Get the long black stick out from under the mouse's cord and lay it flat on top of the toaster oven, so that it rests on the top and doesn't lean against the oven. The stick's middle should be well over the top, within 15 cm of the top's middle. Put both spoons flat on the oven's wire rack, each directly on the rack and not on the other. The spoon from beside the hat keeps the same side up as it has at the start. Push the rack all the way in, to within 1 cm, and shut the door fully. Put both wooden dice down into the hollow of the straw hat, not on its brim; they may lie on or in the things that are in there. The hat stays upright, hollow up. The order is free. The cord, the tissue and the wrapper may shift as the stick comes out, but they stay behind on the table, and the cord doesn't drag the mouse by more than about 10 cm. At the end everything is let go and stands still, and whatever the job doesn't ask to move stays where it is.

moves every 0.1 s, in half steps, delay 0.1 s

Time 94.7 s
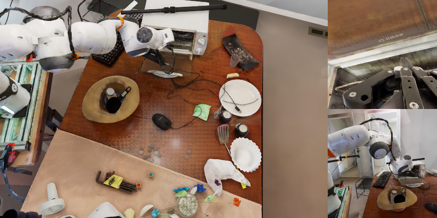C565 R505754472532579552415500553000e402648384

R502478424
R495486407
R487492399496492503500
R483496389496490503500
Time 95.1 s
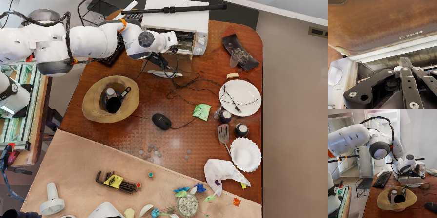C565 R511750463536577553417500556000e403647379

R477498411494490503500
R481502410496488503500
R485506411497488505500
R492508402497486505500
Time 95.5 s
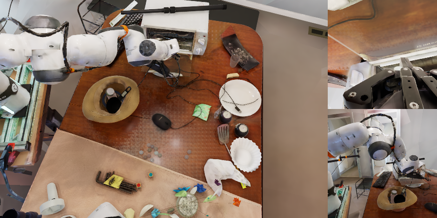C565 R514749451538576553418501558000e403646371

R489510419497488505500
R495514418498488502500
R499518419500488502500
R504520412500486502500
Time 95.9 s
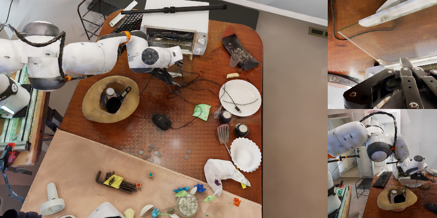C565 R517749440538576553418501557000e402646364

R500520427500488502500
R508518421500488502500
R512518421502488500500
R518518411502488500500
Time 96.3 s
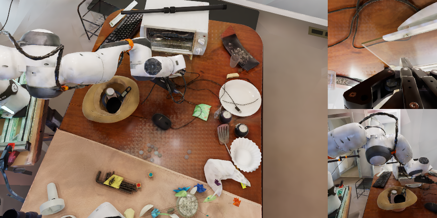C565 R520750430538576554418500557000e401649358

R511516429502488500500
R509536429502488500500
R510552435502488500500
R503550451500488502500
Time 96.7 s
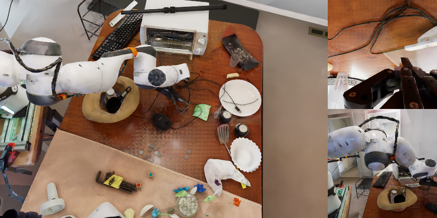C565 R525751419538574555418500557000e401653354

R498560468500490502500
R493566483500490500500
R492564501500490500500
R493560516498490500500
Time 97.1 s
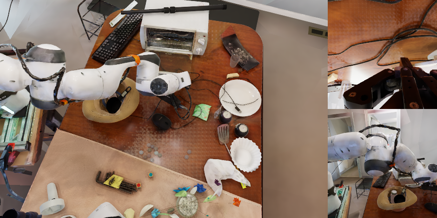C565 R526759415538574556418500557000e401660355

R495542529498490500500
R498526535498490500500
R498514535498490500500
R500510533498490500500e504508534
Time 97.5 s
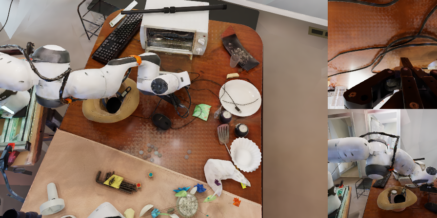C565 R526764421538574556417500556000e401666359

R497508515498492502500e504502522
R492506512498492502500
R488486512498490502500
R486468515498490502500
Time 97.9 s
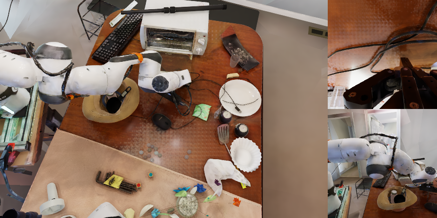C565 R528765423539574555418500557000e402667363

R488436521498490502500
R487404527498490502500
R487380539499490504500
R483368548499490506500
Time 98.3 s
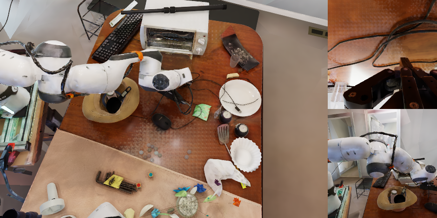C565 R530760424539573555417502556000e402664363

R477372559499490506500
R471382564500490508500
R468398569498490509500
R469410571498492511500
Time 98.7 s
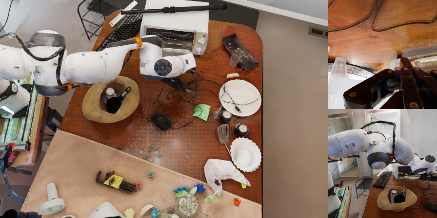C565 R532742431540572556417503556000e403654365

R469424575496492511500
R472434577496492511500
R476450576494494509500
R481460575496494509500
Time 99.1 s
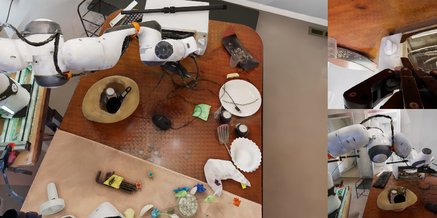C565 R532730444539572557416502555000e403648370

R487474570496494509500
R489484561496494509500
R489494539493494507500
R491502530495496507500
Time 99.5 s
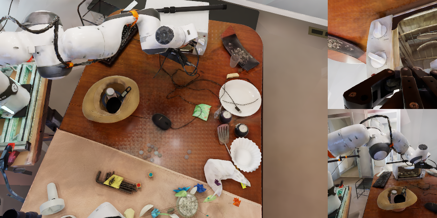C565 R532725455539572558416501554000e403647377

R492508522495496507500
R492512514495496507500
R494514511495496507500
R494516509495496507500
